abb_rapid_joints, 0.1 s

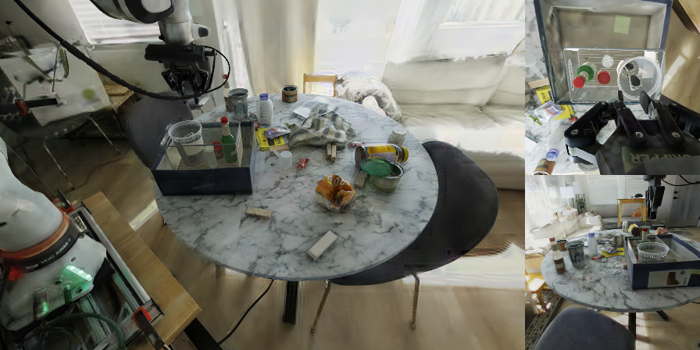R joints -6 -5 16 -129 6 123 -35, 489 97 253, -5 6 -100, -65 75 7, 30. Camera 125 -572 576, 52 52 -68, 67 -74 -6
MoveAbsJ [-6.3,-5.4,15.6,-129.3,6.0,123.1,-35.5], vmax, fine, tool0;
g_MoveTo 30.1;

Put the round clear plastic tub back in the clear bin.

Stop;
